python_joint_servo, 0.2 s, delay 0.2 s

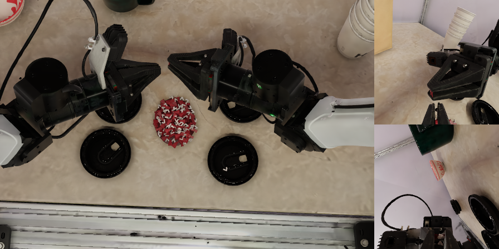R joints 49 113 45 56 -15 109, 296 10 110, 42 88 -20, -41 -1 -91, 13. L joints -44 102 32 58 21 -17, 278 50 118, 41 -89 -20, -81 -46 36, 5. Camera 1 6 860, 24 -2 -97, -1 -100 1
right.servo_j([0.858, 1.971, 0.787, 0.984, -0.259, 1.894])
right.gripper.move(0.013)
left.servo_j([-0.763, 1.781, 0.562, 1.006, 0.363, -0.297])
left.gripper.move(0.005)

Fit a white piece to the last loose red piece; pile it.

right.servo_j([0.858, 1.971, 0.787, 0.984, -0.259, 1.893])
right.gripper.move(0.010)
left.servo_j([-0.769, 1.814, 0.599, 0.996, 0.356, -0.301])
left.gripper.move(0.001)
